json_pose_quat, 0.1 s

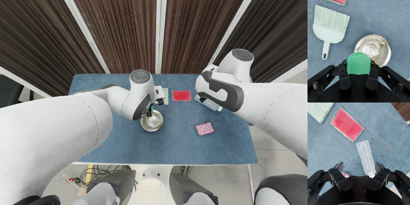R 564 -276 134, 0 -2 -100, 70 -71 2, 85. L 466 58 102, -1 -3 -100, -94 -33 2, 50. Camera 223 -1 800, 38 4 -92, 9 -100 -1
{"right": {"position": [0.564, -0.276, 0.134], "rotation": [0.010, 0.925, 0.379, -0.002], "gripper": 0.085}, "left": {"position": [0.466, 0.058, 0.102], "rotation": [0.016, 0.816, -0.578, 0.004], "gripper": 0.050}}

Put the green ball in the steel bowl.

{"right": {"position": [0.586, -0.275, 0.115], "rotation": [0.001, 0.898, 0.441, 0.001]}, "left": {"position": [0.437, 0.047, 0.114], "rotation": [0.000, 0.819, -0.574, 0.001], "gripper": 0.010}}
